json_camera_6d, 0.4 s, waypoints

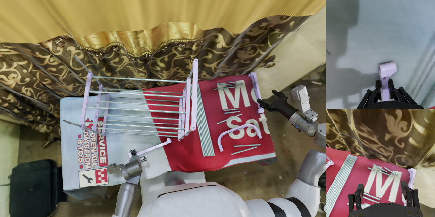R 451 -52 868, -40 -58 71, 87 -49 10, 72. L -147 252 1091, -8 -2 100, -34 -94 -5, 15. Camera 1136, 0 -22 -98
{"right": {"position": [0.451, -0.052, 0.868], "rotation": [-0.292, -0.653, -0.699, 0.867, -0.490, 0.096], "gripper": 0.072}, "left": {"position": [-0.147, 0.252, 1.091], "rotation": [-0.938, 0.339, -0.071, -0.336, -0.941, -0.047], "gripper": 0.015}}

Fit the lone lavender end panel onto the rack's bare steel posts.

{"right": {"position": [0.451, -0.052, 0.868], "rotation": [-0.292, -0.653, -0.699, 0.867, -0.490, 0.096], "gripper": 0.072}, "left": {"position": [-0.273, 0.276, 1.085], "rotation": [-0.992, -0.122, 0.016, 0.121, -0.992, -0.043], "gripper": 0.000}}
